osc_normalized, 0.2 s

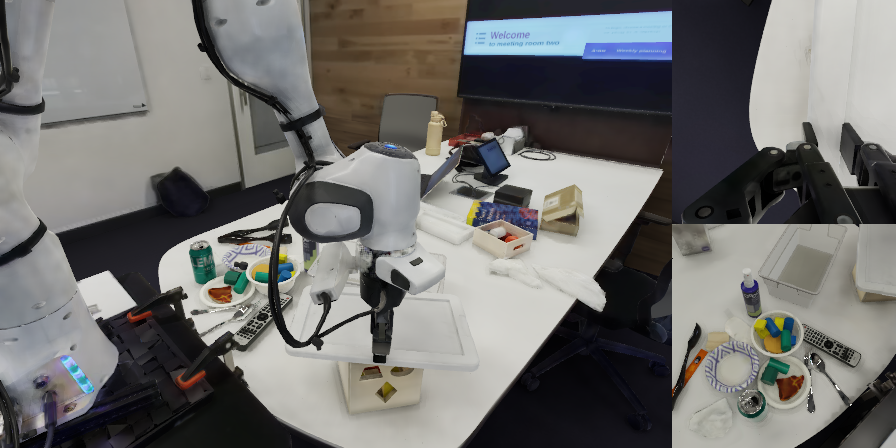R 381 -304 168, -2 -1 -100, 80 60 -2, 24. Camera 0 -570 635, 65 62 -44, 69 -73 -1

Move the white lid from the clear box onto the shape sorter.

[0.000, 0.001, -0.037, 0.000, 0.000, 0.000, 0.99]
